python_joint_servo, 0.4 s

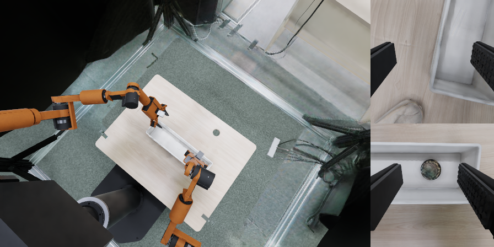R joints 124 -94 -100 -85 0 107 11, 468 -196 178, 23 0 -97, 0 -100 0, 56. L joints -121 -91 142 -73 -36 77 29, 521 73 141, 3 -36 -93, -98 -21 5, 71. Camera 375 -192 1202, 19 15 -97, 62 -78 0
right.servo_j([2.164, -1.642, -1.740, -1.486, -0.008, 1.861, 0.188])
right.gripper.move(0.056)
left.servo_j([-2.108, -1.590, 2.474, -1.276, -0.627, 1.337, 0.506])
left.gripper.move(0.071)

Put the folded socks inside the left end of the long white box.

right.servo_j([2.157, -1.641, -1.743, -1.487, -0.006, 1.859, 0.186])
left.servo_j([-2.085, -1.621, 2.435, -1.262, -0.508, 1.373, 0.206])
left.gripper.move(0.072)
